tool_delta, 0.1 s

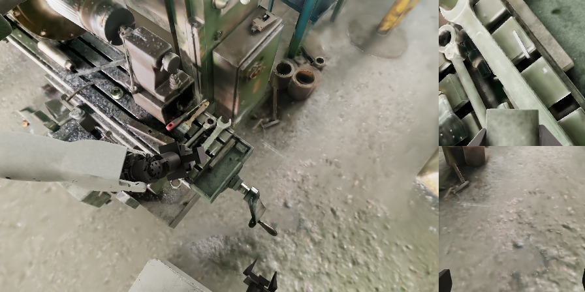R 197 1188 -52, 51 37 78, 84 -2 -54, 89. L -91 747 281, 41 77 48, 26 40 -88, 33. Base. Camera 820, 0 92 39, 100 0 0

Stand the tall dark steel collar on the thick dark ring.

R500500500500500500500 L492479490504503515467 B500500500
